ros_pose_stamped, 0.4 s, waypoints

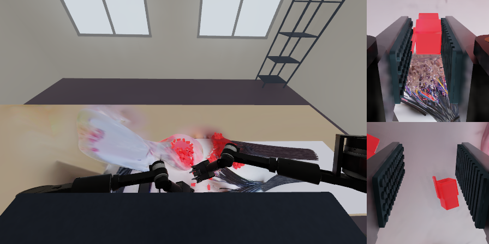R 406 -81 67, 16 36 -92, 90 33 28, 35. L 261 -91 65, -2 -48 -88, 100 2 -3, 18. Base. Camera 105 -2 893, 70 -2 -72, -1 -100 2
right_pose: {position: {x: 0.4063, y: -0.0812, z: 0.0666}, orientation: {x: -0.544, y: -0.815, z: -0.199, w: 0.036}}
right_gripper: {position: 0.0355}
left_pose: {position: {x: 0.2614, y: -0.0911, z: 0.0655}, orientation: {x: 0.677, y: 0.693, z: -0.183, w: 0.167}}
left_gripper: {position: 0.0179}
base: {forward: 0.0000, left: 0.0000, turn_left: 0.000}

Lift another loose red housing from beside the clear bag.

right_pose: {position: {x: 0.4144, y: -0.0836, z: 0.0662}, orientation: {x: -0.518, y: -0.839, z: -0.170, w: -0.004}}
right_gripper: {position: 0.0369}
left_pose: {position: {x: 0.2577, y: -0.0975, z: 0.0625}, orientation: {x: 0.681, y: 0.704, z: -0.148, w: 0.138}}
left_gripper: {position: 0.0137}
